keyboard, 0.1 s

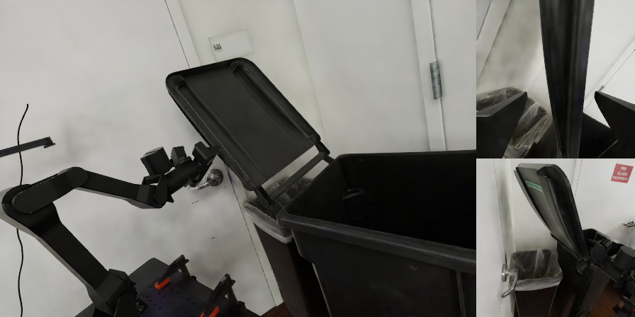R -134 147 731, 69 -7 72, 58 -54 -61, 86. Camera 428, -8 24 97, 95 32 0

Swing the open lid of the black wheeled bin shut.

> d2 w2
